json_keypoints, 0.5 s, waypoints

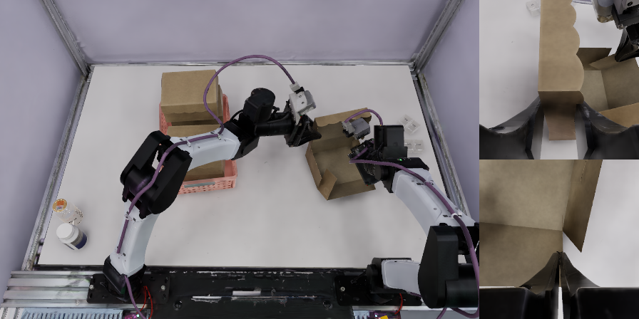R 299 -307 77, 59 5 -81, 40 -88 24, 2. L 378 -166 157, 20 -96 -18, -98 -21 3, 27. Camera -175 11 956, 50 2 -87, 1 -100 -2
{"right": {"points": [228.2, -312.9, 174.1, 294.1, -297.1, 74.5, 303.0, -316.6, 79.7]}, "left": {"points": [354.1, -50.9, 178.4, 355.2, -171.4, 157.5, 401.1, -161.6, 156.0]}}

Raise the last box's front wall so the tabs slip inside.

{"right": {"points": [232.0, -312.8, 172.5, 289.5, -285.4, 68.8, 307.5, -320.2, 77.4]}, "left": {"points": [352.4, -50.7, 177.2, 352.9, -170.7, 155.6, 395.3, -162.4, 153.8]}}
